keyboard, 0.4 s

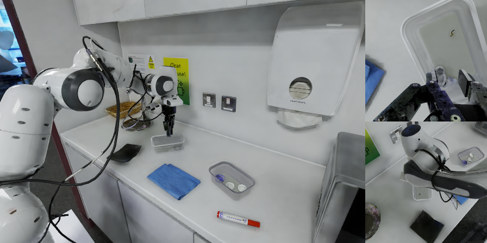R -87 486 901, -3 99 -11, 22 12 97, 37. Camera 574, -2 42 91, 100 4 0

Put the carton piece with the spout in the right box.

> a2 f38 s1
